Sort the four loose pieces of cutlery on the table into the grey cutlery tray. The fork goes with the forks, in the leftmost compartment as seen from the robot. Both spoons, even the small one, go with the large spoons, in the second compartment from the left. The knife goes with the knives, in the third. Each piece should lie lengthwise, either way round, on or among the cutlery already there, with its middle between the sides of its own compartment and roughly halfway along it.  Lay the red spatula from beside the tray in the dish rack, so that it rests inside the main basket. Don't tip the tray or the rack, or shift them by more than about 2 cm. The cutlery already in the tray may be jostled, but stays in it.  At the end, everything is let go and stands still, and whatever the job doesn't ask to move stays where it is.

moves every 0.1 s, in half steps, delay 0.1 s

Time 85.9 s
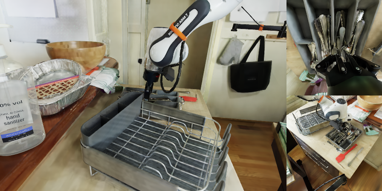C525 R507602448488599501484499401019e592470390

R503460498
R506426499
R521414499498508501492
R537414497494516501492
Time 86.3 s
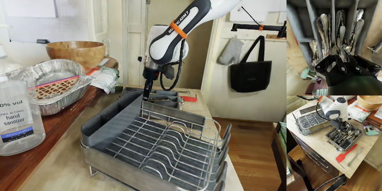C525 R506599449487599502484500401023e593469390

R554438494490530503495
R561462490487542505500
R566482489484548505500
R564490490483552507500
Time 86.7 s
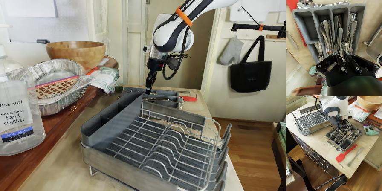C525 R510589451483598500472495404015e598462388

R560492492484554509500
R559492493487554510500
R559492493487554510500
R558490492487554510500
